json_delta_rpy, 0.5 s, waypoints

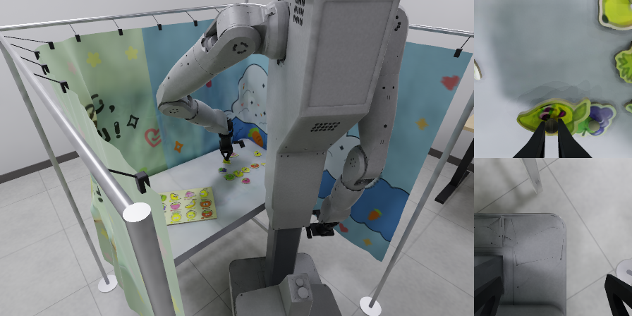R 85 -210 -210, 39 0 -92, 0 -100 0, 89. L 470 224 50, 0 0 -100, -100 -4 0, 11. Base. Head 17 69. Camera -868 326 968, 82 -10 -56, -12 -99 0

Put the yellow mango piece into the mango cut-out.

{"right": {"position": {"x": -0.1, "y": 0.0, "z": -0.3}, "rotation": {"roll": 0.0, "pitch": 0.1, "yaw": 0.0}}, "left": {"position": {"x": 0.3, "y": 1.9, "z": 1.1}, "rotation": {"roll": 0.1, "pitch": 0.0, "yaw": 0.2}, "grip": 0.00}, "head": {"pan": 0.0, "tilt": 0.1}}
